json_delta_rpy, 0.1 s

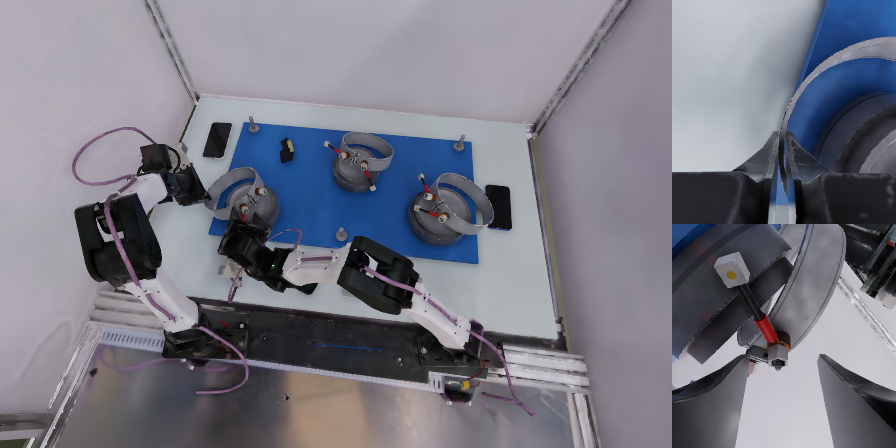R 305 238 110, 75 52 -40, -14 72 68, 58. L 396 372 56, 57 -13 -81, 23 -93 30, 5. Camera -149 -25 937, 47 3 -88, 3 -100 -1

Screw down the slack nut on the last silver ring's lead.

{"right": {"position": {"x": -0.4, "y": -0.2, "z": -0.3}, "grip": 0.65}, "left": {"grip": 0.00}}
